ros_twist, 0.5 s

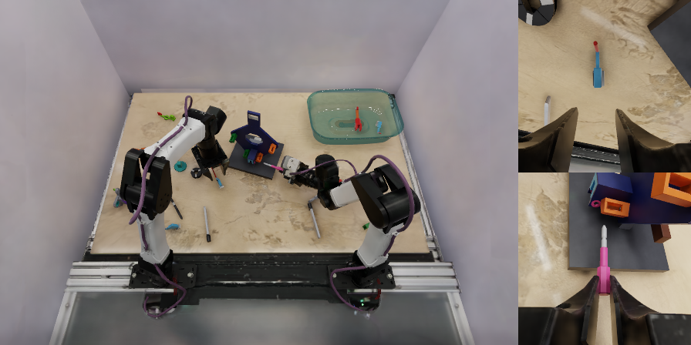R 355 -72 52, 50 82 -30, 84 -37 40, 13. L 323 155 81, 1 2 -100, 47 -88 -1, 41. Camera -155 12 954, 48 0 -87, 0 -100 0

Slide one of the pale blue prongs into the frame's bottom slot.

right_twist: {linear: {x: 0.020, y: -0.002, z: -0.010}, angular: {x: 0.03, y: -0.13, z: 0.10}}
right_gripper: {position: 0.000}
left_twist: {linear: {x: 0.003, y: 0.001, z: -0.002}, angular: {x: 0.00, y: -0.01, z: 0.00}}
left_gripper: {position: 0.040}
